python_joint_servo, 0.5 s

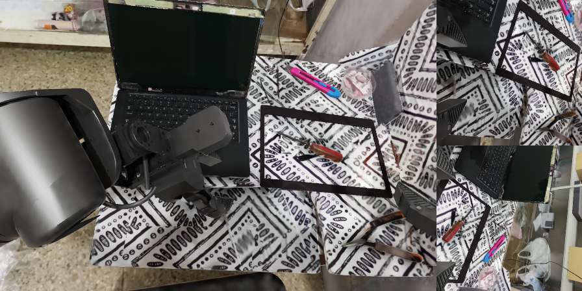R joints 68 -8 -48 -160 -35 35 27, 267 -337 305, 79 22 -57, 26 -96 -1, 108. L joints -33 36 -57 -128 22 70 -29, 316 -52 173, 10 -57 -82, -99 -16 -1, 75. Camera 156 29 685, 41 -15 -90, -12 -99 11
right.servo_j([1.185, -0.140, -0.833, -2.786, -0.607, 0.610, 0.466])
right.gripper.move(0.108)
left.servo_j([-0.573, 0.631, -0.998, -2.234, 0.380, 1.218, -0.498])
left.gripper.move(0.075)

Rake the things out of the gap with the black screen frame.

left.servo_j([-0.743, 0.466, -1.192, -1.990, 0.304, 1.123, -0.602])
left.gripper.move(0.061)
